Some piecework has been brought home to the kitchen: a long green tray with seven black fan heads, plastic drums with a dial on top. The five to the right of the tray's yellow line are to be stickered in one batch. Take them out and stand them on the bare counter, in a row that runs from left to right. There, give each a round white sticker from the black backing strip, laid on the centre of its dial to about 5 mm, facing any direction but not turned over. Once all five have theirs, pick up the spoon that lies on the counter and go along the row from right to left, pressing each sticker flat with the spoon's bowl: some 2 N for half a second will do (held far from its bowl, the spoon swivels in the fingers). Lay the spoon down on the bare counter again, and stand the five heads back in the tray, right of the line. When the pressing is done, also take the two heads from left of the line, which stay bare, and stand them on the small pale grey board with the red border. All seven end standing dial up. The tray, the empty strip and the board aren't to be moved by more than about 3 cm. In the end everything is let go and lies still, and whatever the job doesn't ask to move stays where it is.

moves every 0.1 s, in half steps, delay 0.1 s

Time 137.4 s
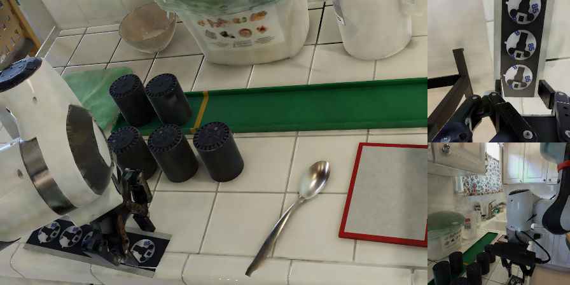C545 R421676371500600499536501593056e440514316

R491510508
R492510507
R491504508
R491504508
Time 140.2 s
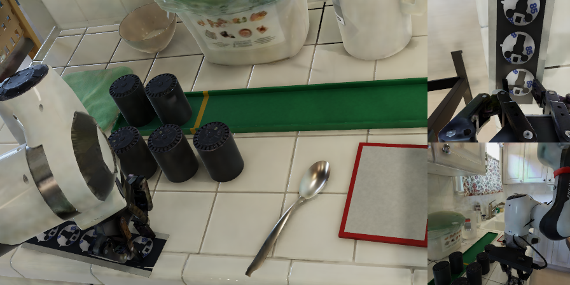C545 R420679373500600500536500593038e439517319

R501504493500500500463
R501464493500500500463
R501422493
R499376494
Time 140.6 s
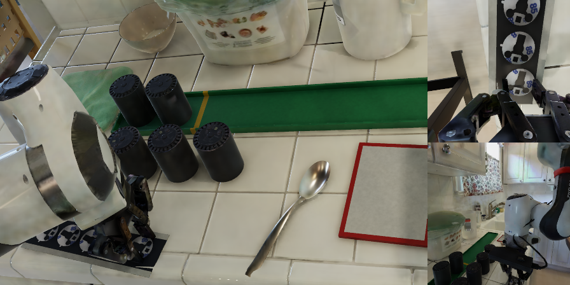C545 R420679372500600499536501593038e439516317

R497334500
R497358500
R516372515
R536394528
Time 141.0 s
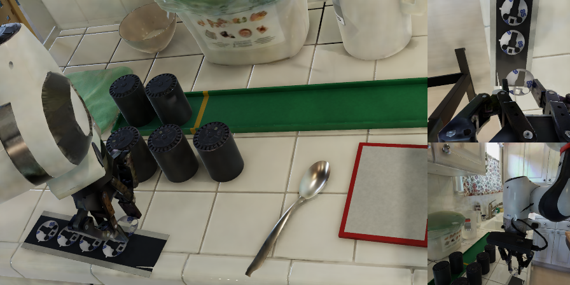C545 R420663373500600498536501593038e442507308

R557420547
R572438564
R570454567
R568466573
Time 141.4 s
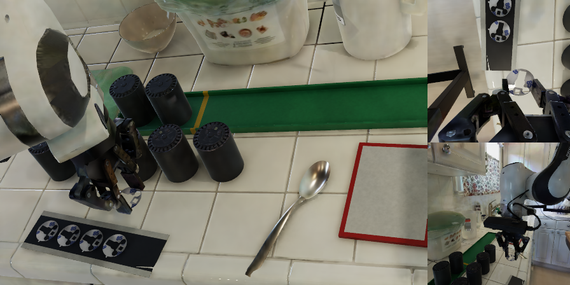C545 R427654378500600499536501593038e446503302

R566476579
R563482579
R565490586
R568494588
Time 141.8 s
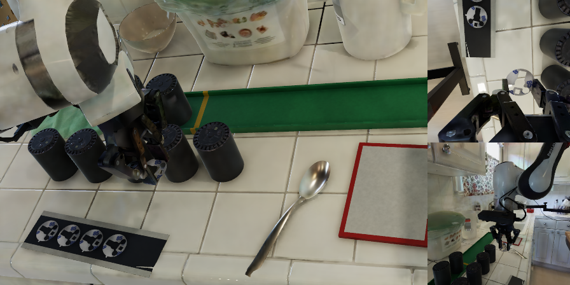C545 R437651386500600499536501593038e449503304

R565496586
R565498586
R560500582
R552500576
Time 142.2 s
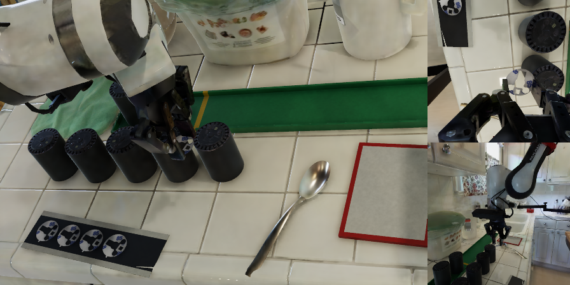C545 R448651396500600499536501593038e452507310

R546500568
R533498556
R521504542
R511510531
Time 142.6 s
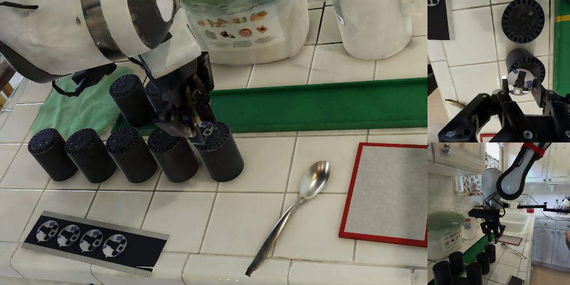C545 R453653402500600499536501593038e453510314

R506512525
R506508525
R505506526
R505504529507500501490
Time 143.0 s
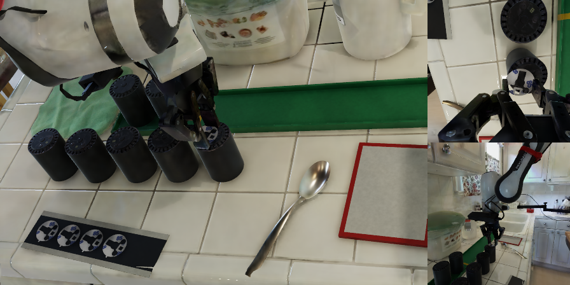C545 R453656401500600497536503593038e453512316

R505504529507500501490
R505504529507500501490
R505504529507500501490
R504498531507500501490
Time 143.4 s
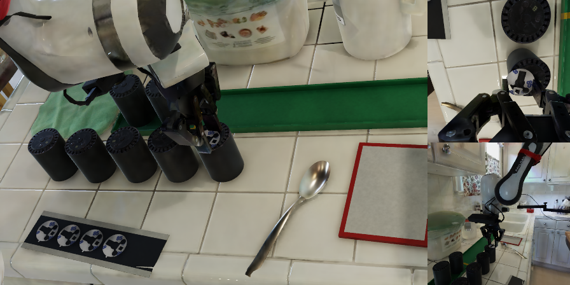C545 R453658401500600497536503593038e453513317

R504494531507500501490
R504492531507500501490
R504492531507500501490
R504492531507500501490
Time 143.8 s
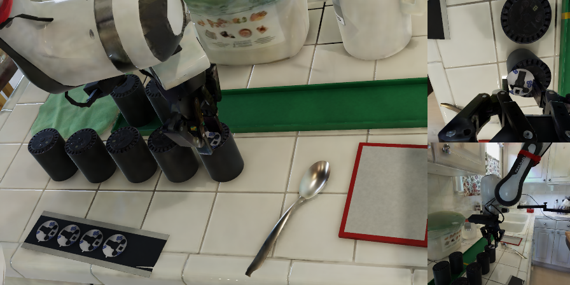C545 R453659401500600497536503593038e453513317

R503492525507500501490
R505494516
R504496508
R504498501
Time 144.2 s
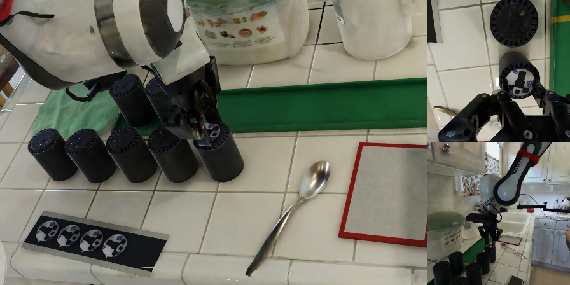C545 R453658405500600500536500593038e453514318

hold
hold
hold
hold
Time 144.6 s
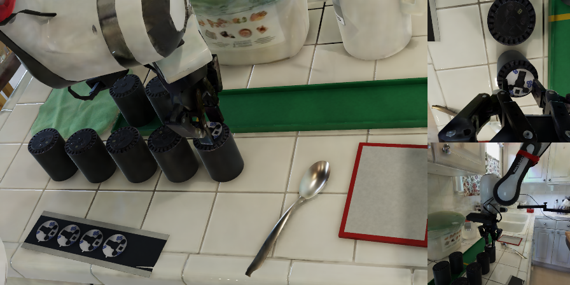C545 R454658405500600500536500593038e454514318

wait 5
R498504496
R498508496
R498508496
R498506496
R500502497500500500518
R498500499500500500518
R498498499500500500518
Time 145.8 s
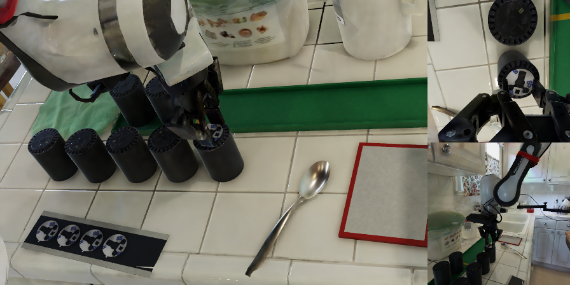C545 R454659405500600500536500593045e454514318

R498498499500500500511
R498482499
R498466499
R473462482
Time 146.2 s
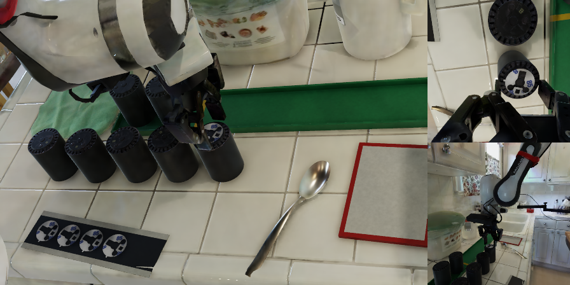C545 R454659405500600501536499593056e453514318

R449462465
R437468454
R426474442
R421480439
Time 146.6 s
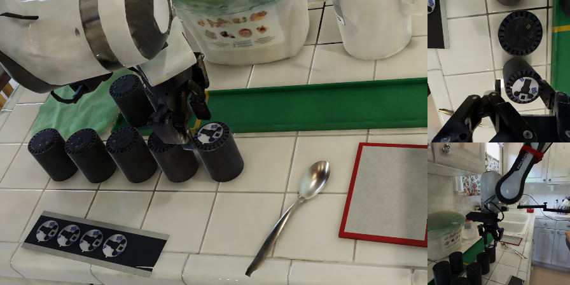C545 R447656403499600501535499594056e452511315

R421482436
R421484436
R422486437498504499500
R424486438
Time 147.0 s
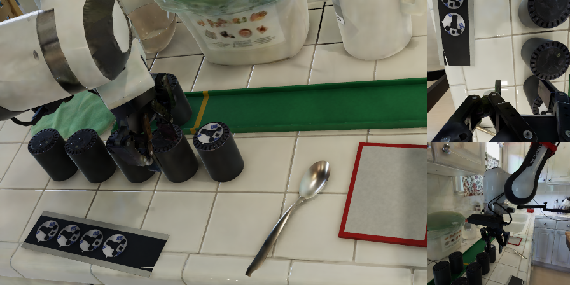C545 R434655395499600500534501594056e448509312

R423486440
R424486441
R423486440500506497500
R424492441
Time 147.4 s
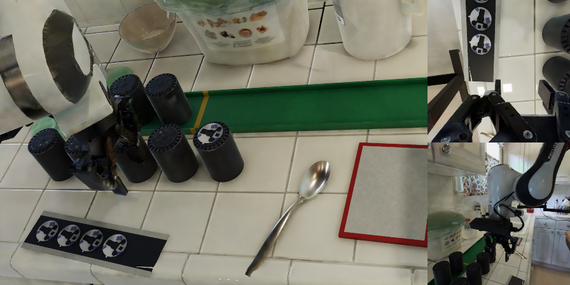C545 R422655387498600499534502594056e444507308

R424498444
R426504445
R452532460
R478558476
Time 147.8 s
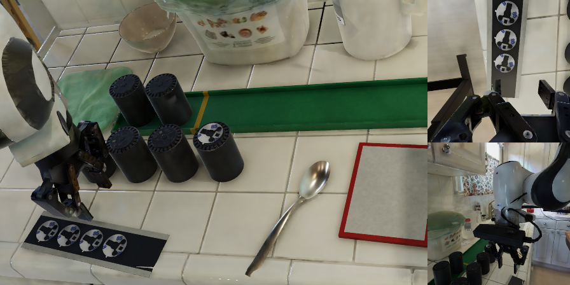C545 R408657378498600498535503594056e439507307

R499562492
R507574501
R506574505
R504568508
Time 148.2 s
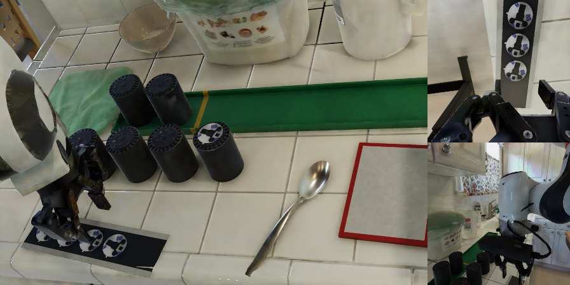C545 R407665376498600498535502593056e437510310

R501560511
R501540516
R499534517
R499528517
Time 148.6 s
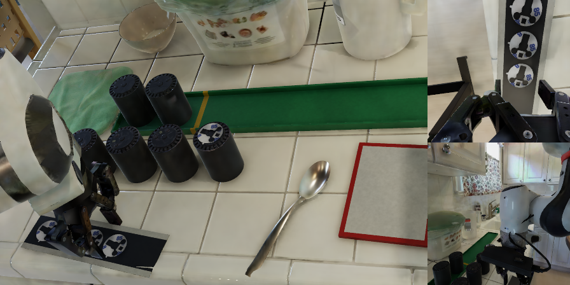C545 R408673375498600498536503593056e435515315

R499526517
R499526514
R499526514
R500520513
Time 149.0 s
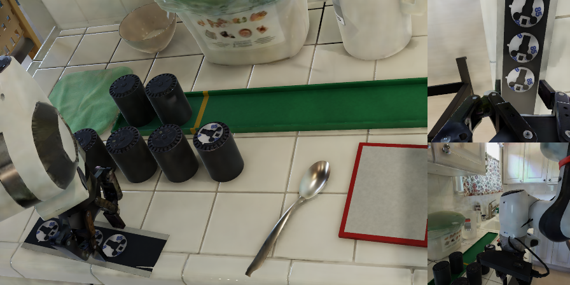C545 R407676375498600498536502593056e434517317

R500520513
R500520513
R500516513
R500514513
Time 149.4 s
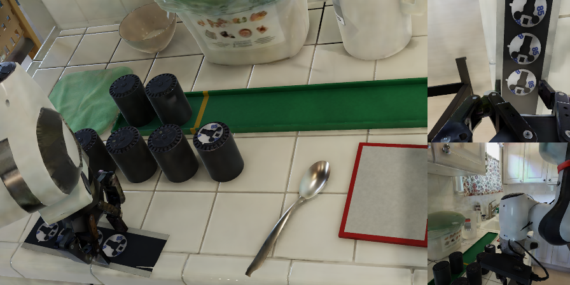C545 R407678375498600498536502593056e434518318

R500510513
R500506513
R500504513
R500504513
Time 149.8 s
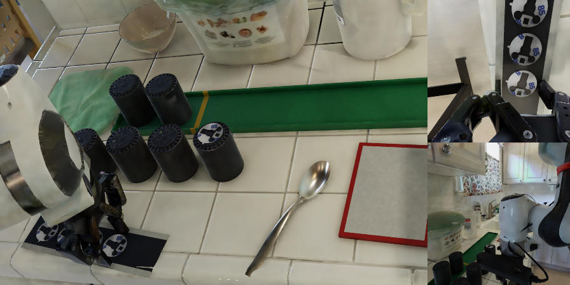C545 R407679375498600498536502593056e434519319

R501504511
R502504507
R500504503
hold
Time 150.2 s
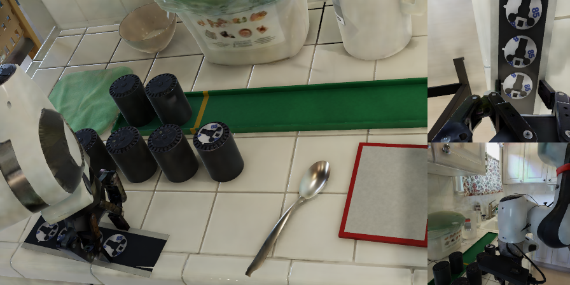C545 R407680377499600499537501593056e433520319

hold
hold
hold
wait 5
R501498498500500500460
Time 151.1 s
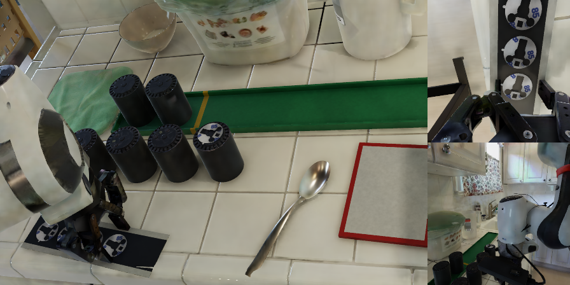C545 R407680377500600499537501593056e432520319

R501498498500500500460
R501500496500500500460
R500502490499498502460
R501504488497498500463
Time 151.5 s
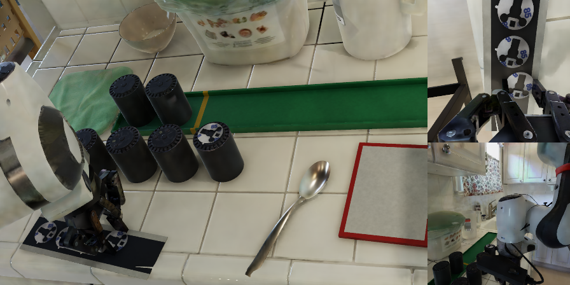C545 R407679378500600500537500593038e433520319

R500504490499498502463
R500464490499498502463
R500422490
R499376492
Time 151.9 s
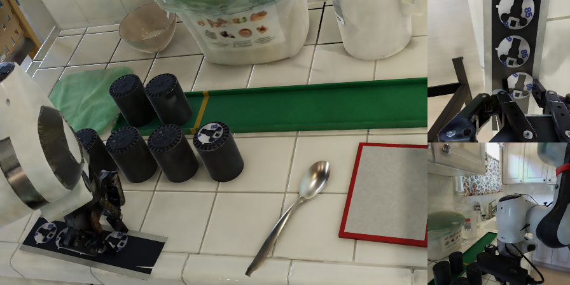C545 R408679377500600499537501593038e433519318

R498336499
R518334522
R538348542
R557394560
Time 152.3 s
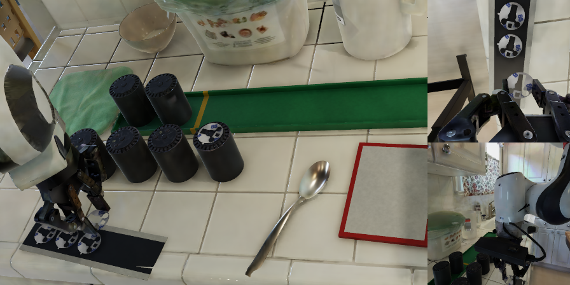C545 R407661379500600498536502593038e437510309

R570436572504500501490
R570464582
R565482589
R560490595
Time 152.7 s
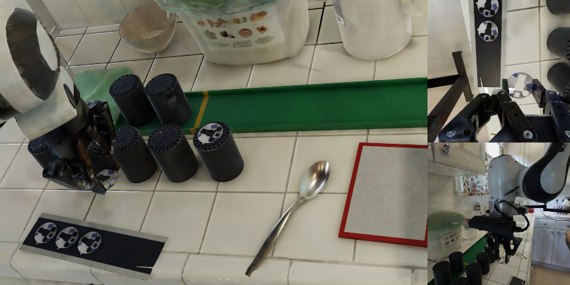C545 R417651386500600499537501593038e442505305

R558496601
R540500582
R540504582
R537506579
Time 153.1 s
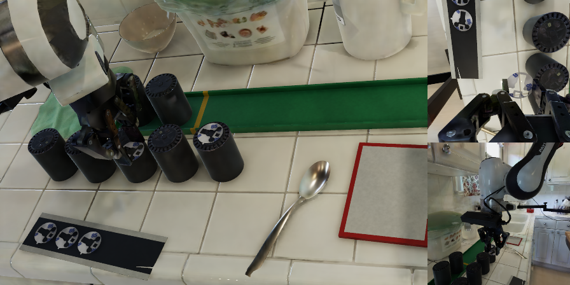C545 R426650396501600499537500593038e444508310

R539506581
R537504577
R528504565
R515510549
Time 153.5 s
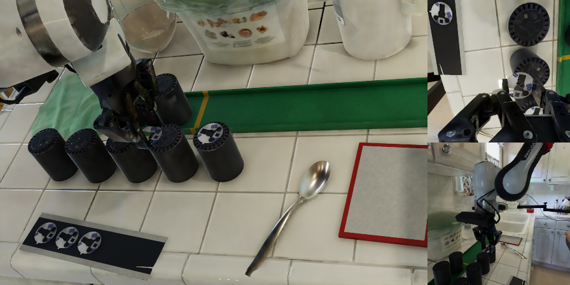C545 R432651404502600499537500593038e445511314

R505516536
R498518529
R496514528
R498512529505500504490
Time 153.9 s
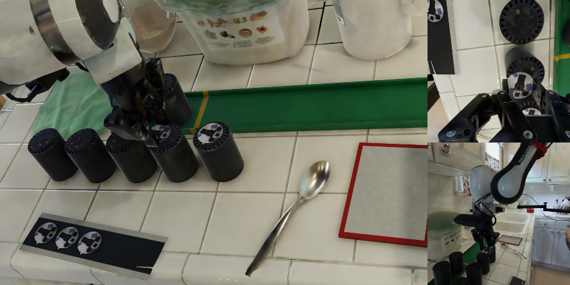C545 R434654406502600498537501593038e446514317

R497512530506500505490
R497510530506500505490
R497510530506500505490
R495510532506500505490
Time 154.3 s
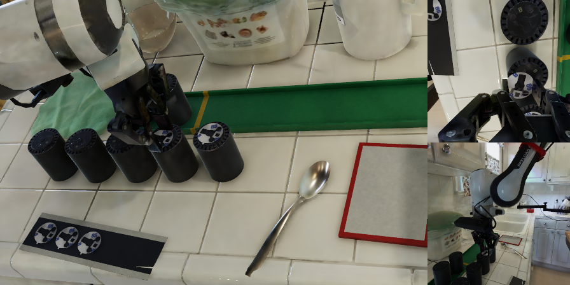C545 R434657405502600497537502593038e445515318

R495506532506500505490
R495500532508500506490
R495498532508500506490
R495494532508500506490
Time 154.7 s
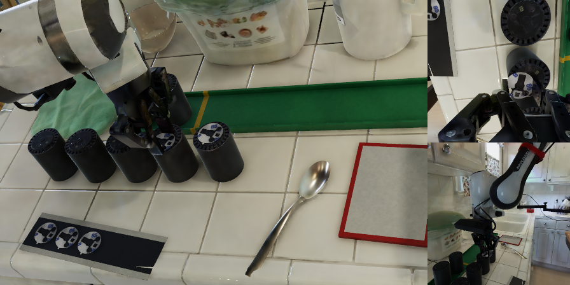C545 R434658406502600497537502593038e445516319

R495494532508500506490
R497494530506498505490
R498496526505498504490
R501500518
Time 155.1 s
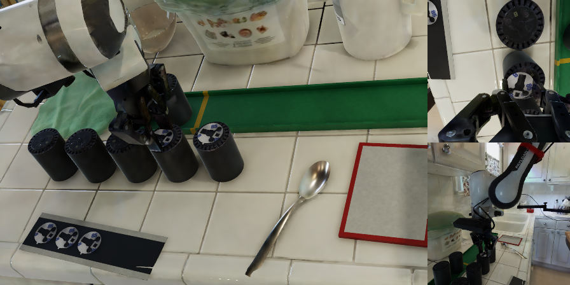C545 R433658408501600499536501593038e445516319

R503502510
R502502504
hold
hold
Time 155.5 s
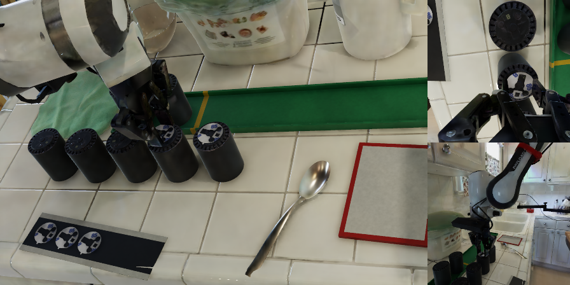C545 R433658410500600500536500593038e445517320

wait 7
R501502496
R499506494
R499506494
R499504494
R499504494500500500518
R501504496500500500518
R501502496500500500518
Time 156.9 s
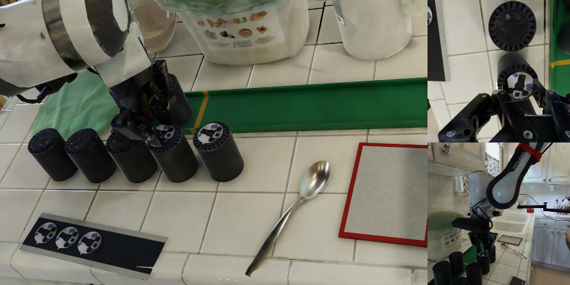C545 R433658410500600500536500593041e445517320

R501502496500500500511
R500484497
R500468497
R476462479
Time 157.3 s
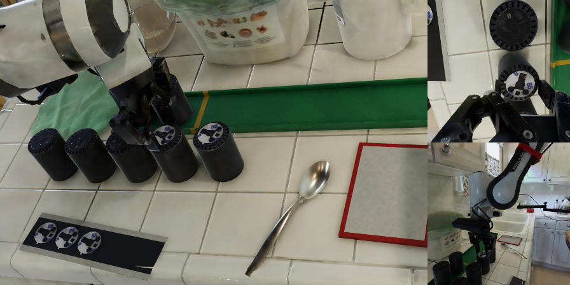C545 R433658409500600500536500593056e445517320

R452460460
R450466454
R440474441
R436478435
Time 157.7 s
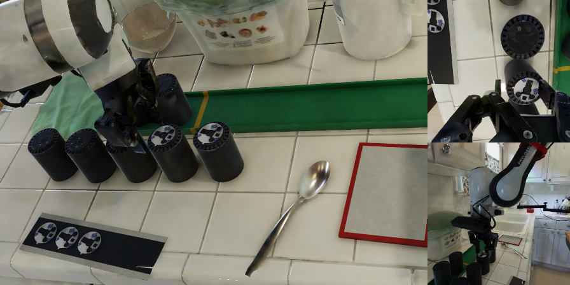C545 R428656407500600500534500594056e444515317

R441482436
R436484435
R433484433
R439482438
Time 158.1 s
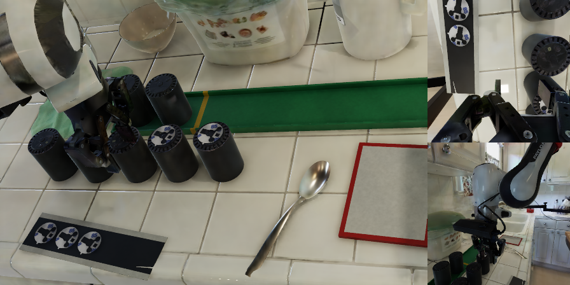C545 R417655398499600499534501594056e440512314

R438484437
R436484435
R441486439
R438492439
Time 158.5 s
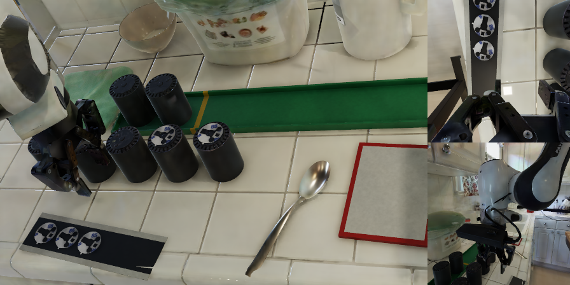C545 R407655390499600499535501594056e437510310

R438496439
R444500444
R465526460
R486552479
